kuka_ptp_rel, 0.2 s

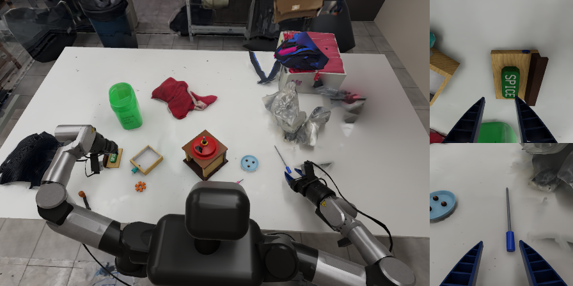R joints 57 -85 -38 -127 67 -12 58, 385 -357 49, 78 34 -52, 37 -93 -4, 49. L joints -75 97 -66 -74 -73 -73 88, 436 487 72, 27 -5 -96, -8 99 -7, 40. Camera -130 -32 1051, 55 3 -83, 5 -100 0

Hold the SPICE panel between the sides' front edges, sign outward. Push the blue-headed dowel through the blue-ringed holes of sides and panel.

R: PTP_REL {A1 0.40, A2 -0.21, A3 -0.28, A4 0.24, A5 0.44, A6 0.21, A7 -0.09}
R: GRIP(49.9)
L: PTP_REL {A1 -0.15, A2 -0.08, A3 -0.15, A4 0.02, A5 -0.95, A6 0.01, A7 -0.11}
L: GRIP(40.9)
